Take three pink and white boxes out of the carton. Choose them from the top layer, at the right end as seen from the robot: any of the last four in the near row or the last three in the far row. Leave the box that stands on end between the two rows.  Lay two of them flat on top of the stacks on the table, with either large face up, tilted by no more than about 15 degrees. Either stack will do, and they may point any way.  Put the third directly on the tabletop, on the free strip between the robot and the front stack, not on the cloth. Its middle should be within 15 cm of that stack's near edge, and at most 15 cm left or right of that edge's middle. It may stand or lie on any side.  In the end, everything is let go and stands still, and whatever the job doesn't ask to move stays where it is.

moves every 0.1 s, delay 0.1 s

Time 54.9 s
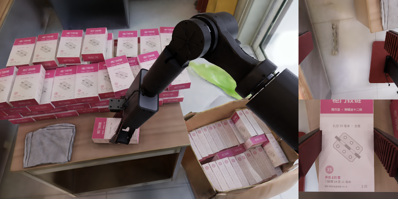C556 R472636312455589501502500600060e574565260 L384601294501600501600499495087e356573255

R500508500
R500507500
R500504499500500500521
R500502500500500500521
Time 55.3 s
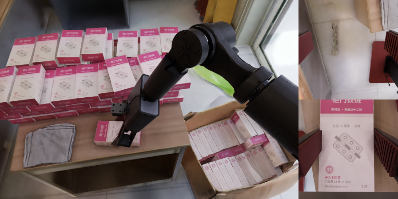C556 R473640312455589501503500600062e574566259 L384601294501600501600499495087e356573255

R500500500500500500516
hold
hold
hold
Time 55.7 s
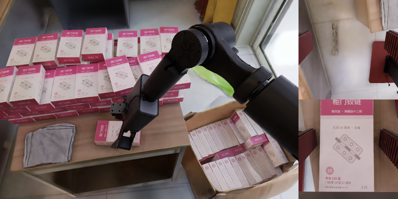C556 R472640312455589501502500600080e574566259 L384601294501600501600499495087e356573255

hold
R501495499
R501488498
R500486498
R500486498
R501486499
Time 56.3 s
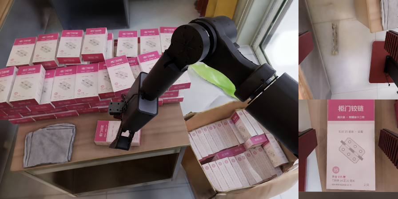C556 R472636311455589501502500600080e575566259 L384601294501600501600499495087e356573255

R500485499
R500487498
R500487498
R500486498
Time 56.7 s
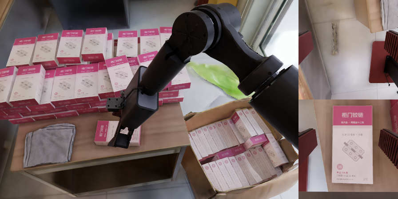C556 R472630310455589501502500600080e575565260 L384601294501600501600499495087e356573255

R500485499
R500485499e503494506
R500485498
R500485498
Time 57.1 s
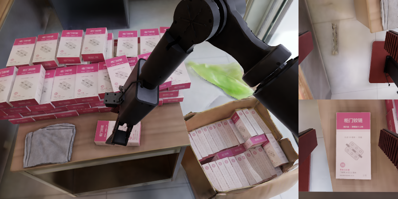C556 R472624309455589501503500600080e576563262 L384601294501600501600499495087e356573255

R500487499
R500493500
R500498500
hold
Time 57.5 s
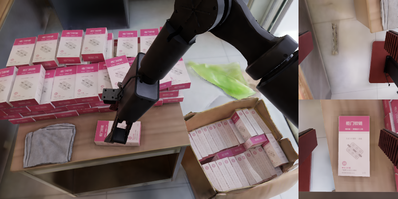C556 R472621309455589501502500600080e576562263 L384601294501600501600499495087e356573255

hold
hold
hold
hold
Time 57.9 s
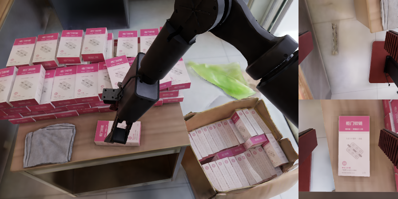C556 R472621309455589501502500600080e576562263 L384601294501600501600499495087e356573255

hold
hold
hold
hold
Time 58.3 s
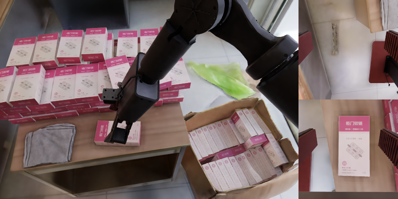C556 R472620309455589501502500600080e576562263 L384601294501600501600499495087e356573255

hold
hold
hold
hold
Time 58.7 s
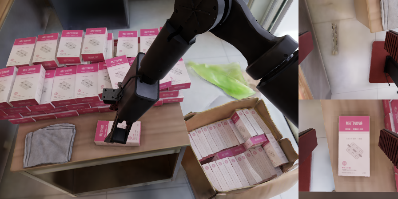C556 R472620309455589501502500600080e576562263 L384601294501600501600499495087e356573255

done
